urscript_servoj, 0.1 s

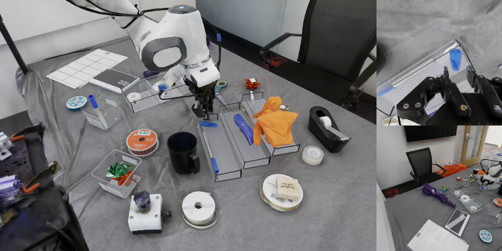R joints -18 44 -1 -99 -3 154 41, 672 -228 63, 16 -8 -98, 84 54 9, 38. Camera 273 -745 601, 39 64 -66, 82 -57 -6
servoj([-0.3114, 0.7743, -0.0142, -1.7292, -0.0555, 2.6908, 0.7134])
rq_move(145)

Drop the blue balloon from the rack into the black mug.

servoj([-0.3741, 0.8023, 0.0370, -1.7310, -0.0357, 2.7445, 0.6436])
rq_move(144)
